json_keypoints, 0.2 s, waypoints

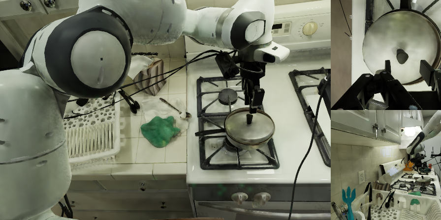R 431 -441 154, -32 -1 -95, 94 8 -32, 49. Camera -49 -270 772, 62 13 -78, 2 -99 -15
{"arm": {"points": [469.6, -440.1, 267.6, 398.4, -443.9, 165.1, 463.6, -438.1, 142.9]}}

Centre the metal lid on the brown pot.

{"arm": {"points": [468.5, -438.6, 267.9, 397.4, -442.2, 165.3, 462.5, -436.4, 143.2]}}
